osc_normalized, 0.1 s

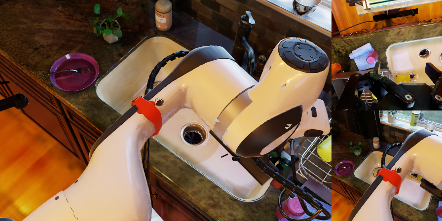R 265 -92 386, 3 0 -100, 14 99 0, 90. Camera -97 -155 1084, 40 35 -85, 66 -75 0

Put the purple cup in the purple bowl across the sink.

[0.047, -0.062, -0.089, 0.000, -0.001, 0.021, -1.00]
